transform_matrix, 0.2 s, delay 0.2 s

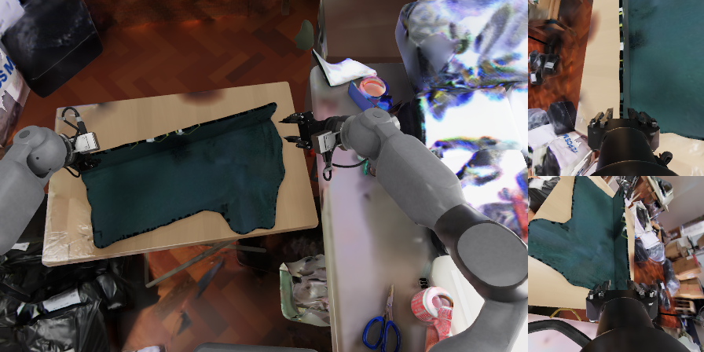R 729 -35 170, 42 61 -67, 68 28 68, 39. L 662 478 94, 45 4 -89, -83 -34 -44, 33. Camera 159 -21 1074, 43 3 -90, 7 -100 0
right matrix: -0.603 0.679 0.419 0.729 0.739 0.279 0.613 -0.035 0.299 0.679 -0.670 0.170; gripper: 0.039
left matrix: 0.323 -0.831 0.454 0.662 -0.938 -0.345 0.036 0.478 0.127 -0.437 -0.890 0.094; gripper: 0.033

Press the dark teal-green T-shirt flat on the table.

right matrix: -0.603 0.678 0.420 0.721 0.739 0.277 0.614 -0.045 0.300 0.681 -0.668 0.196; gripper: 0.040
left matrix: 0.349 -0.853 0.388 0.682 -0.935 -0.346 0.080 0.482 0.066 -0.390 -0.918 0.098; gripper: 0.034
